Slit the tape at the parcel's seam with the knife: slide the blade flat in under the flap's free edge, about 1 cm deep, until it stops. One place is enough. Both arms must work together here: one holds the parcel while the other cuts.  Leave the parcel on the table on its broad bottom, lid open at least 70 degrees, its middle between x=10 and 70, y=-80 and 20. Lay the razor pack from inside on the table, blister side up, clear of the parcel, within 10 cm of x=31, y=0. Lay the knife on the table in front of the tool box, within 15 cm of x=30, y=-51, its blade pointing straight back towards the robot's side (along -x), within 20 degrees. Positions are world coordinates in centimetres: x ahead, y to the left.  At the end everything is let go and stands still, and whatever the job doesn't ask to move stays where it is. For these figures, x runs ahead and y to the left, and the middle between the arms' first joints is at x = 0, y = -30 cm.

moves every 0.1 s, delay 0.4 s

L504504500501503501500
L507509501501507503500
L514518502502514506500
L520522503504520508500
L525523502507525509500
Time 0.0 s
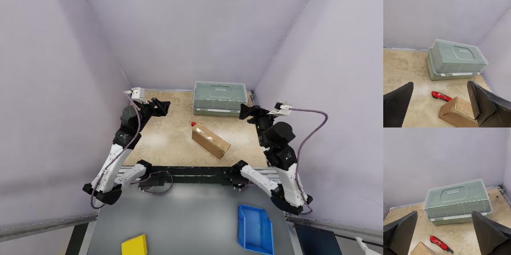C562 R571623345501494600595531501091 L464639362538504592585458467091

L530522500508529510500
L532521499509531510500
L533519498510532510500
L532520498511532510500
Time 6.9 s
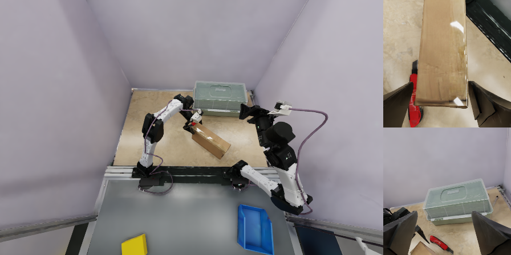C562 R571623345501494600595531501091 L516707355568550447438500421091

hold
hold
hold
hold
hold
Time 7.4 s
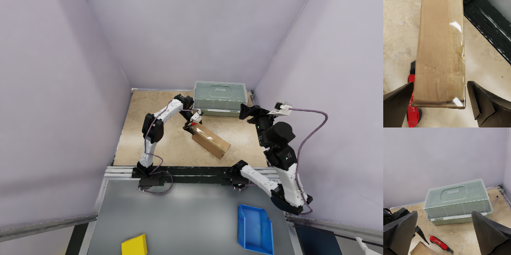C562 R571623345501494600595531501091 L516707354567550446438499422091

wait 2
L499499501501500500460
L499499501501500500460
L499499501501500500460
L499499501501500500460
L499499501501500500460
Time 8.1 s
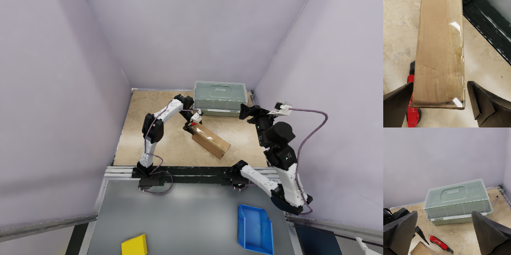C562 R571623345501494600595531501091 L516707354567550446438499422085

L499499501501500500460
hold
hold
hold
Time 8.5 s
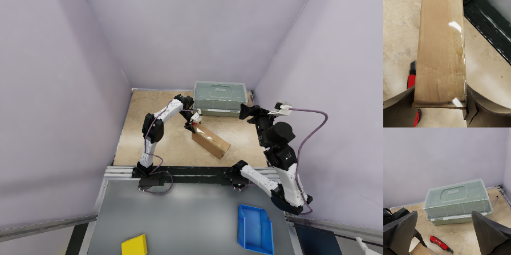C562 R571623345501494600595531501091 L516707354567550446438499422062

hold
R498505502498498498500 L494496499500497500490
R497510504496496496500 L488493498500494500490
R493520509492491491500 L475493495500488500490
R488529512489486488500 L465495493499482500490
R481536515486481485500 L460496495499477499490
R474541516484477483500 L462497499500476498490
R471544516483474482500 L467498501500476496490
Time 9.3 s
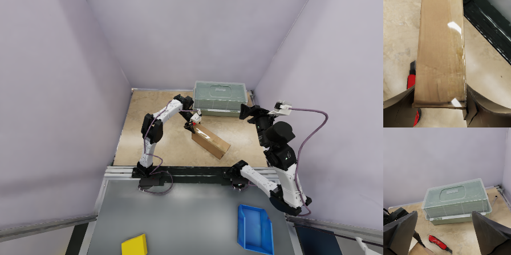C562 R572623345501495600596529500091 L515706353568551447438500421062

R472544514483474482500 L469499501499476496490
R475544513484476482500 L475500501498479496490
R478543512485477482500 L480500502498482496490
R477544512485478482500 L492500505499489496490
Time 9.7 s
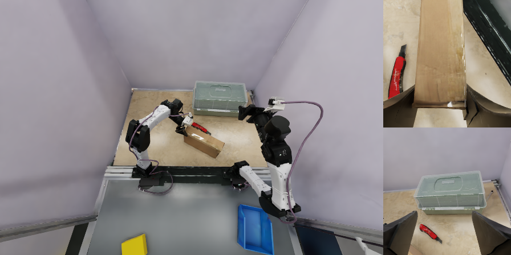C562 R571632350492508599598518506091 L500704348575554461454499411062

R478545512485480482500 L499501505498493496490
R477546512485481482500 L503502505498496496490
R477545510485482483500 L503502504498497496490
R482533506489486487500 L502502502497498496490
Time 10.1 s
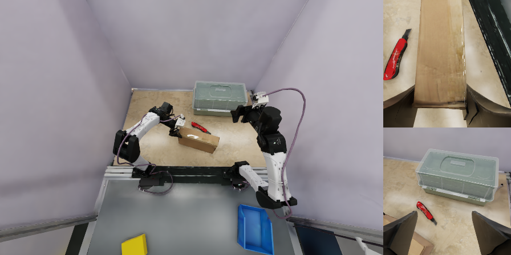C562 R564645355475527593597505525091 L491704347581554477472500404062

R483533505490488488495 L502501502497498496490
R482531505491488488495 L502501501498499496490
R483527505492489489500 L503499500498500496490
R482534508489490488495 L503498499499501497490
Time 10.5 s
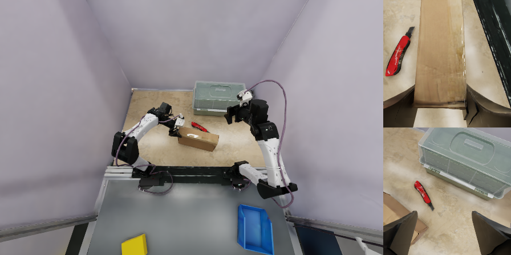C562 R558660360466548581591496540091 L490704347582554480476501403062

R483536508489491487495 L503497499499501497490
R483531507491491488500 L503498499
R482531508491491488495 L502498498
R482531509491492488495 L501499498
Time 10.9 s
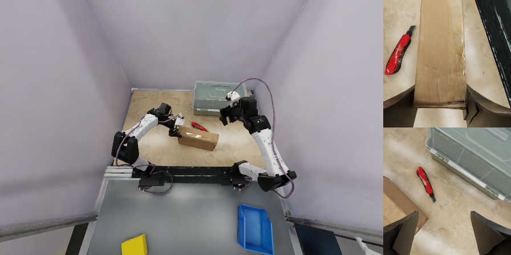C562 R552670362462561570585493552086 L490705348583553481478500403062

R481529510491492489500
R479529511491492489495
R478526512492492489500
R478523512493492490500
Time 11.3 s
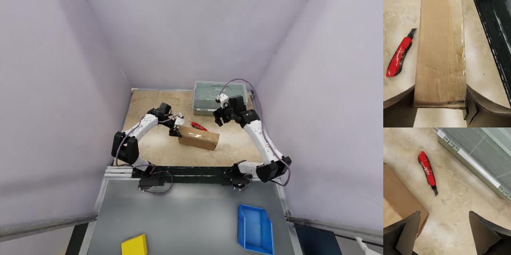C562 R547682365464573557579492560079 L491704348584551480477500403062

R478525511492492489495 L499502500
R478527511491492489500
R479527511491492489500
R478528510491491489500
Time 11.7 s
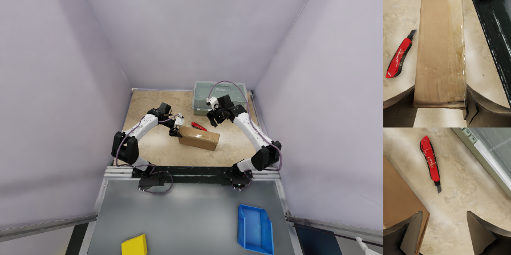C562 R540695367468584543573493567074 L491704348584550480477500403062

R478529509490491489500
R479527509491491489500
R480526508491491490492
R483522505491492490492
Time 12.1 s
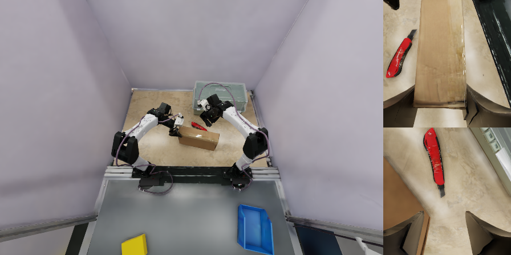C562 R534707371475592531567494574069 L491704348584550480477500403062

R486517504492493491494
R489512502494494492500
R492509500495495493500
R496503498496496495500
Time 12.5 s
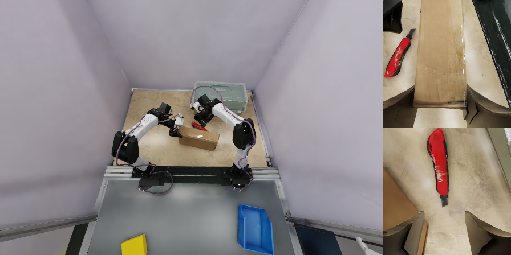C562 R527718374482597518561497579065 L491704348584550480477499403062

R496501499497496496500
R496500499497496496500
R495501499497496496500
R494503499497496496500
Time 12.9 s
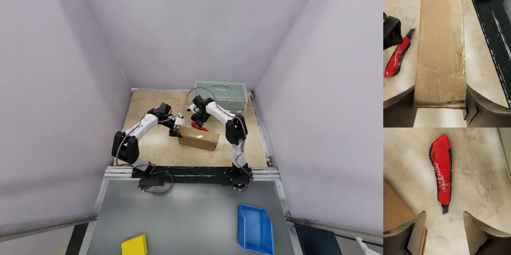C562 R523725376487599511558499582062 L491704348584550479477499403062

R495504498497496495500
R495503498497496495500
R496500498498496496500
R497498497498497497500
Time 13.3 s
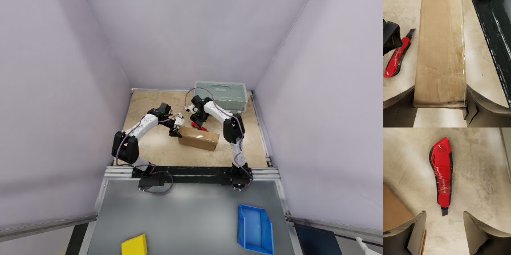C562 R522727377488599508556500583062 L491704348584550479477499403062

R499496496499497498500
R499494497
R499495497
R499495497
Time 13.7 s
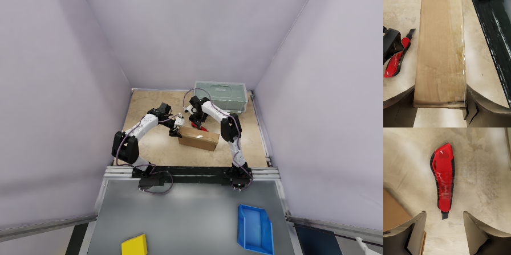C562 R521729377491599506555500584062 L491704348584550479477499403062

R499495497
R499496498
hold
hold
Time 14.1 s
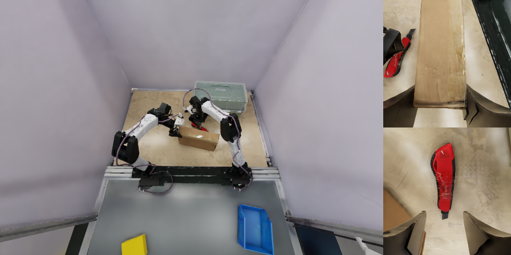C562 R521729377491599505554501584062 L491704348584550479477499403062

hold
hold
hold
hold
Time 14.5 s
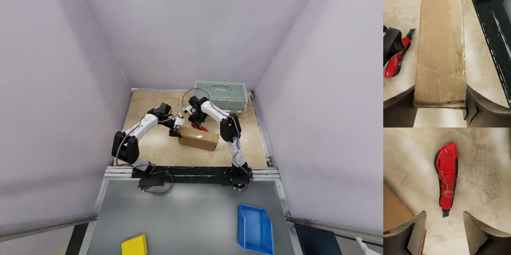C562 R520728376492600505553500585062 L491704348584550479477499403062

R503510500500502499500
R507519499499503498500
R509527497498503497500
R511534496498503497500
R511534497498504497500
R509527499499504498500
R506522501500503499500
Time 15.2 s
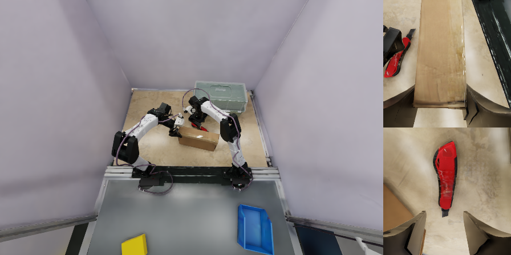C562 R521729376493600505553500585062 L491704348584550479477499403062

R504519501500503500500
R505519500499503500500
R505520499499503500500
R506519498499503499500
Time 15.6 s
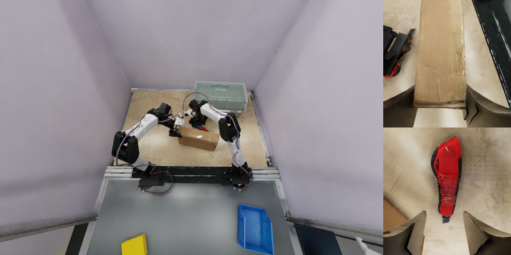C562 R522736375495600503553500585062 L491704348584550479477499403062

R505518497499503499490
R505518498499503500490
R506517498499503500493
R507515497498503499500
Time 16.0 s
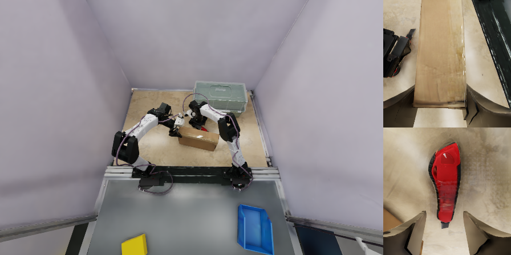C562 R522739376495600504553499585062 L491704348584550479477499403062

R506512497498503499500
R506510497498503499500
R505509498499503500500
R505508498499503500500
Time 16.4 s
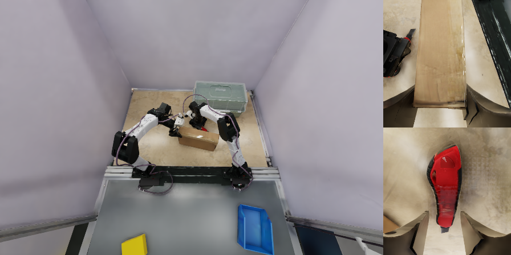C562 R522741376495600504553499585053 L491704348584550479477499403062

R505507497
R504504498
R502502500
hold
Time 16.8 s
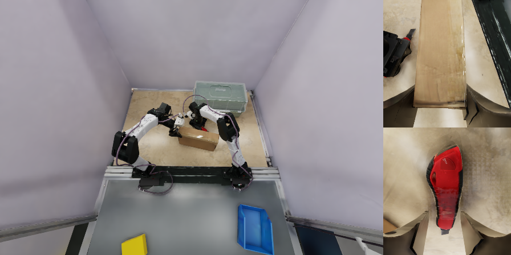C562 R522742375495600504553499585053 L491704348584550479477499403062

hold
R502501499
R502501500
R502501500
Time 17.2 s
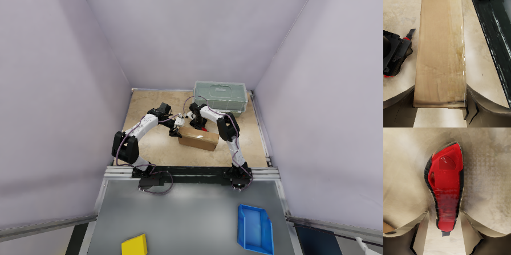C562 R523744375496600503554499584053 L491704348584550479477499403062

R502501500
R502501500
R502501500
R502501500
R502501500500500500460
R502501500500500500460
R501501498499500500460
R499501497499499500468
R499501497499499500468
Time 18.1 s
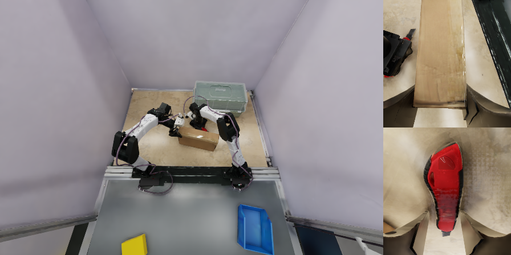C562 R523744375496600504555499584047 L491704348584550479477499403062

R499501497499499500468
R500501497
R500501497
R499501497
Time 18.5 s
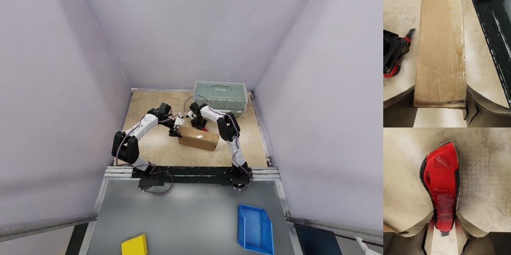C562 R523744376496600504555499583033 L491704348584550480477499403062

R500501497
R500501497
R499501497
R499501497
R500501497
R500501497
R500501497
R499501497
R500501497
R500501497
R500490497
R500479497
R507467494500494499490
R514454493502490500490
R518445492504487500490
R521436493507484501490
R522434494509482502490
R523437493509480501490
R519451494507483500490
R520453494506483499490
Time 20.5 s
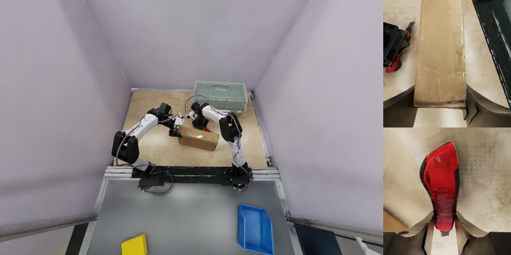C562 R527738373497600503551499586033 L491704348584550480477499403062

R521453493507482499490
R525449492507481499490
R521453493507484499490
R520450493508483500490
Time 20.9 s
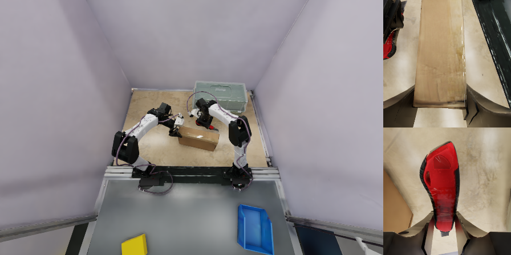C562 R533724371494599508538495592033 L491704348584550480477499403062

R520451490508481499490
R523449487507479499490
R522445482507477499490
R520443478507475499490
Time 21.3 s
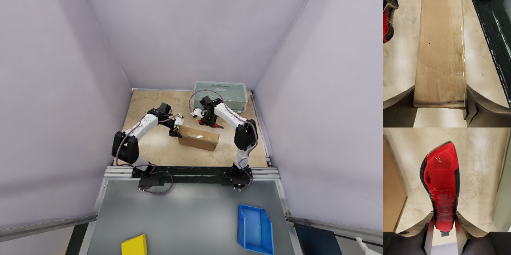C562 R539714369492599511525491596033 L491704348584550480477499403062

R514451479506477499490
R507454474506476499490
R501454470505474500490
R498460475505478501490
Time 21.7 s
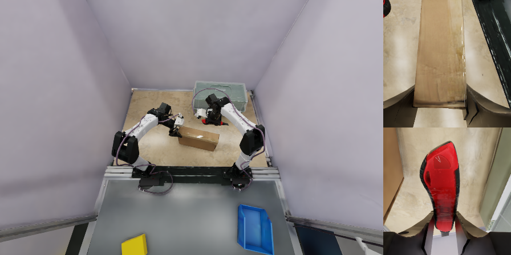C562 R546704366491598515509486599033 L491704348584550480477499403062

R490462469504476501490 L504500506
R484463465504475502490 L508499512
R482466467503477502490 L509499514500501500490
R479468464503478503490 L511500517
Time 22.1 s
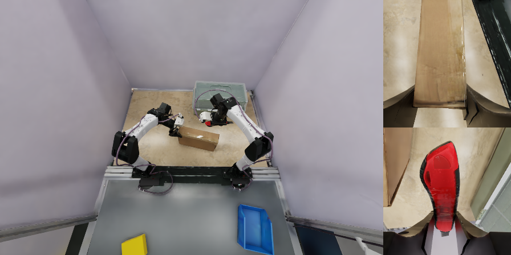C562 R550695359490598515490484598033 L491704348584550480477499403062

R477470463503479503490 L512500520500502500490
R475473461502479502490 L513500521
R472475459501479502490 L515501521499503501490
R473476459501480502490 L516502518499504501490
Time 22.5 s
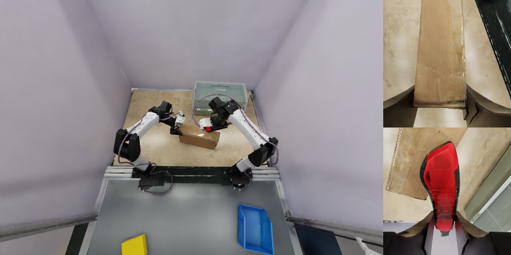C562 R546689350488599512470485594033 L492704352584550480477500403062

R473477461501481502490 L516502516499504501490
R472481462501479502490 L520503515499505501490
R470485464500479501490 L522503515498505501490
R476488472500483501490 L519502510498505501490
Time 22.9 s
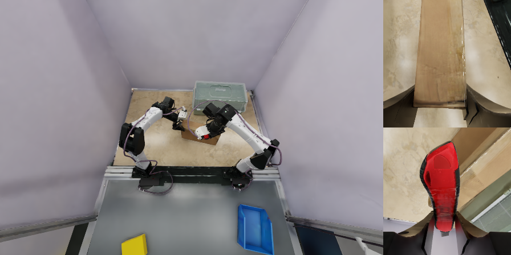C562 R538687339487599508451487586033 L496704361584550480477500403062

R472496477499481499490 L515506506498504501490
R469504482498479498490 L510509500498504501490
R474502487499482499490 L508508496498503501490
R471507491498480499490 L506505495499503500490
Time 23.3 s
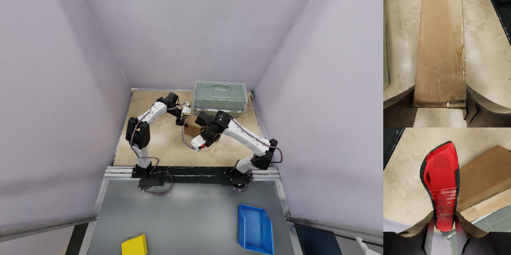C562 R530685328486599504433488574033 L502704369584550478474501403062

R471508496499480500490 L505503493
R471509497499481500490 L505503493
R470509497499481500490 L505503493
R473506497499483502490 L505503493
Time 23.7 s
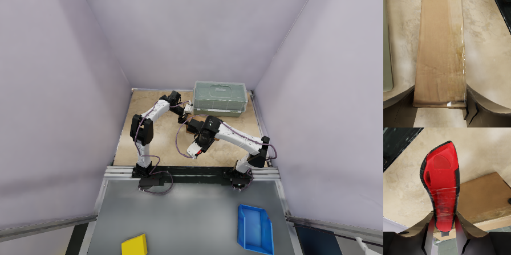C562 R523690323493600498422495562033 L504706372583550476473500404062

R476503498500484502490 L504503493
R478500498500486503490 L502503495
R481497497500488503490 L500502497
R485495499500491503490 L498502498
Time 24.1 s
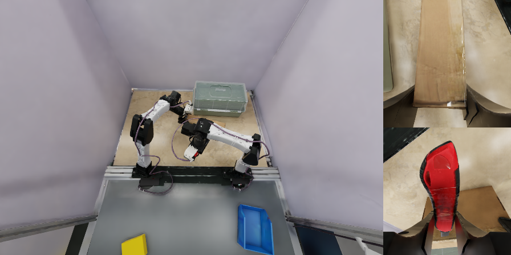C562 R517696323498600495414501551033 L504706372583550476472500404062

R488493502500492504490 L498502498
R490492504500493504490 L498502498
R492492506500494504490 L498502498
R493493507500495503490 L498502498
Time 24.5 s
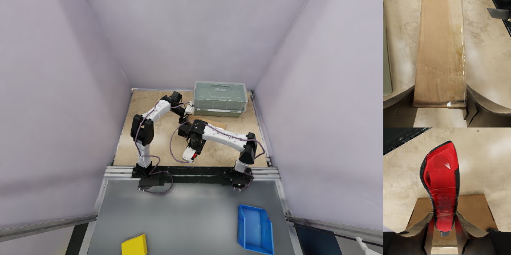C562 R514700324500600493409503542033 L506706370583550475470500404062

R493492506501496503490 L498502498
R493491503501497503490 L498502498
R493490501501497503490 L499502498
R494490500501497503490 L499502498
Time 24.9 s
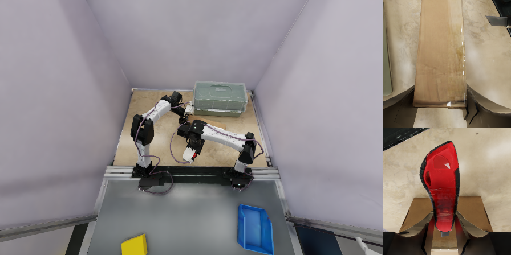C562 R513701324500600493408503538033 L506706370583550475470501405062

R494490500501497503490 L499502499
R494490500501497503490
R495490500501498503490
R496491501
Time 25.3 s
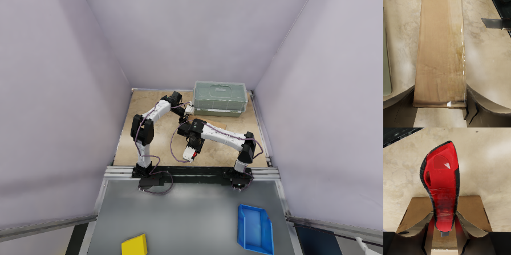C562 R513702325500600493407503538033 L506706370583550474470500405062

R499495500
R502498499
R503500498
R503500498
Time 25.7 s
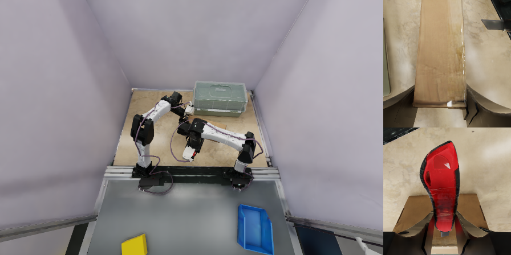C562 R511700326498600494407500536033 L506707370583550474470500405062

R502500499
hold
hold
hold
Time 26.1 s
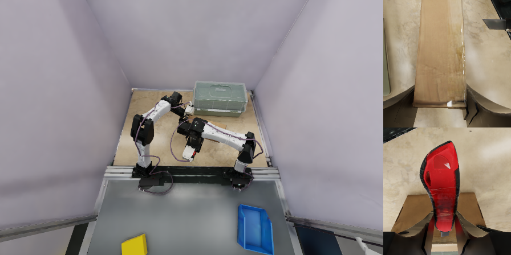C562 R511699326497600494407499536033 L506707370583550474470500405062

hold
R502501503499502500490
R504501507500503500490
R505501509500504500490
R506501510500504500490
R505501509500504500490
R505501508500503500490
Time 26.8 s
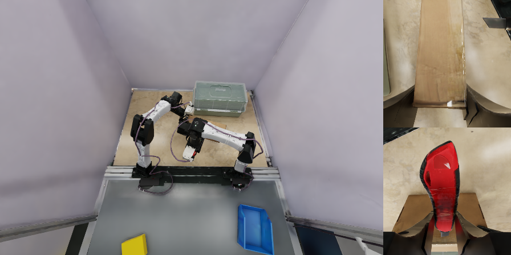C562 R512699326498600494407500536033 L506707370583550474470500405062

R505501508500503499490
R505501507500503500490
R503501505
R502501503
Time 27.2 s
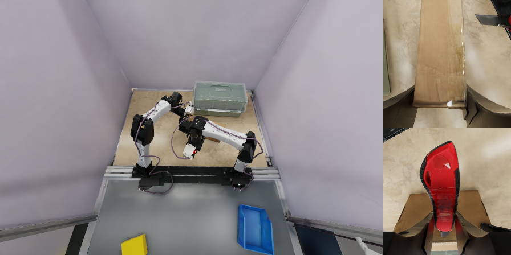C562 R513699329497600494408500539033 L506707370583550474470500405062

hold
hold
hold
R502501503500501500490
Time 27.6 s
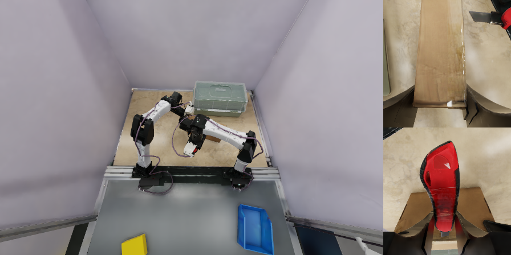C562 R514699331497600494409500542033 L506707370583550474470500405062

R503501505500502500490
R504501507500503500490
R504501507500503500490
R504501507500503500490
R504501507500503500490
R505501507500503500490
R505501507500503500490
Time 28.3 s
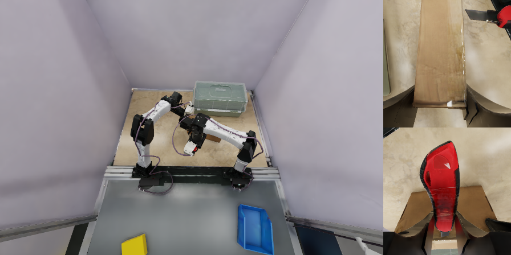C562 R515699332497600494410500544033 L506707370583550474470500405062

R505501507500503500490
R505501508501503499490
R505501507
R504501506
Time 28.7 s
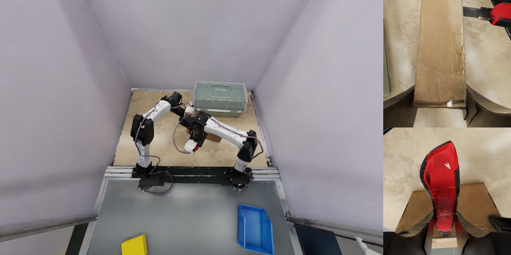C562 R517699334497600494412500547033 L506707370583550474470500405062

R503501504
R502501504
R502501504
R502501503
